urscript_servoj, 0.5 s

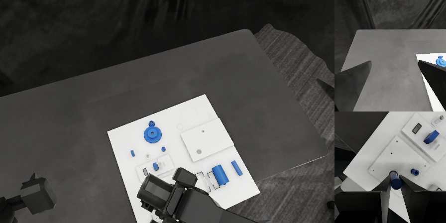R joints 43 87 53 -41 0 1, 222 -44 62, 19 17 -97, 67 -74 0, 12. L joints 0 70 73 -44 1 1, 353 248 281, 75 -1 -66, -2 -100 0, 86. Camera 169 -34 789, 40 -14 -90, -36 -93 -1
servoj([0.7535, 1.5218, 0.9186, -0.7103, 0.0043, 0.0195]) # right
rq_move(218) # right
servoj([-0.0013, 1.2245, 1.2707, -0.7678, 0.0111, 0.0130]) # left
rq_move(0) # left

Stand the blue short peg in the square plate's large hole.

servoj([0.7536, 1.5479, 0.8993, -0.6702, -0.0008, 0.0035]) # right
rq_move(255) # right
